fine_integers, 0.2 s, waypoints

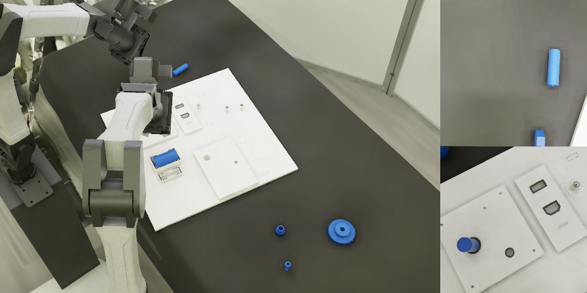R 296 91 87, 35 37 -86, 74 -67 1, 38. L 388 325 74, 55 11 -83, 19 -98 0, 10. Camera -62 -598 1098, 37 45 -81, 78 -63 0
29617,9050,8705,-25991,-11634,-7202,3801,38767,32458,7430,-29372,-2769,-9008,1043

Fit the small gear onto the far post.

30446,2316,11207,-26681,-9123,-8604,3810,40335,26697,8679,-29701,-632,-9702,0
